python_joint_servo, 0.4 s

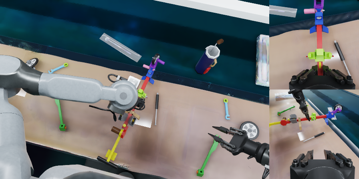R joints -3 -16 -65 111 52 13 -47, 309 -290 174, 29 74 -61, 93 -37 0, 32. L joints -8 -56 67 -112 -136 17 -73, 381 20 81, 26 -11 -96, -20 -98 6, 14. Camera 136 -28 1060, 28 7 -96, 24 -97 0
right.servo_j([-0.059, -0.287, -1.128, 1.929, 0.913, 0.222, -0.820])
right.gripper.move(0.032)
left.servo_j([-0.133, -0.972, 1.169, -1.962, -2.373, 0.301, -1.275])
left.gripper.move(0.014)

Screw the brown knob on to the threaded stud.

right.gripper.move(0.031)
left.servo_j([-0.168, -1.029, 1.229, -1.922, -2.409, 0.251, -1.310])
left.gripper.move(0.000)
